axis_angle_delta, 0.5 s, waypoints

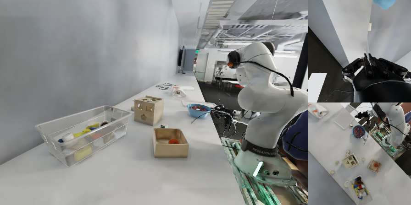R 118 -559 5, 88 -48 0, 0 -1 100, 13. Camera 328 621 358, 25 -93 -29, -96 -28 6

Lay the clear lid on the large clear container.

position: 2.6 0.8 12.2; rotation: 0.04 0.06 1.00 3.7; gripper: 0.0
